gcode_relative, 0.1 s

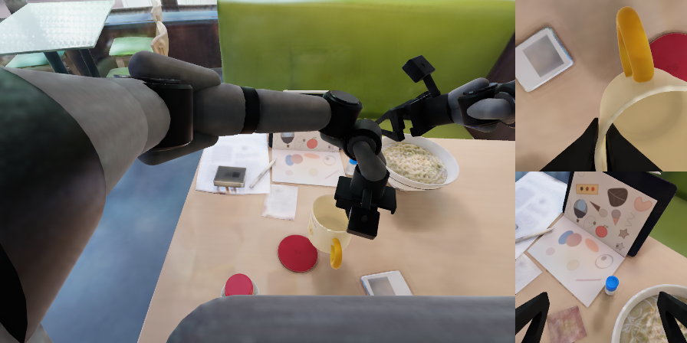R 554 -238 230, 63 44 -64, 57 -82 0, 89. L 344 -136 119, -21 2 -98, 37 93 -6, 6. Base. Camera 64 60 565, 70 0 -72, 0 -100 0

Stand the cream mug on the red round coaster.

T2 G91 G1 X-5.3 Y0.3 Z1.0 A-0.4 B0.0 C-6.9 S0.0
